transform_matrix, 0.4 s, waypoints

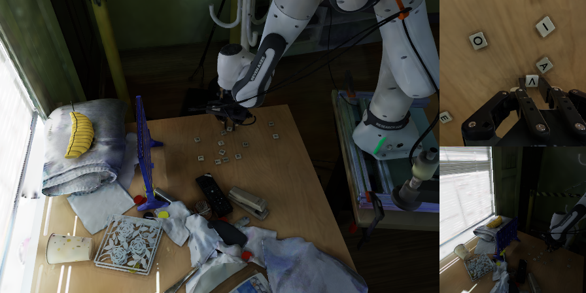R 497 -78 14, -1 -1 -100, 98 -20 -1, 28. Camera 483 876 1020, 4 -65 -76, -100 -6 0
matrix: 0.204 0.979 -0.009 0.497 0.979 -0.204 -0.010 -0.078 -0.011 -0.007 -1.000 0.014; gripper: 0.028

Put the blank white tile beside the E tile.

matrix: 0.198 0.980 -0.008 0.497 0.980 -0.198 -0.001 -0.077 -0.003 -0.007 -1.000 0.018; gripper: 0.000
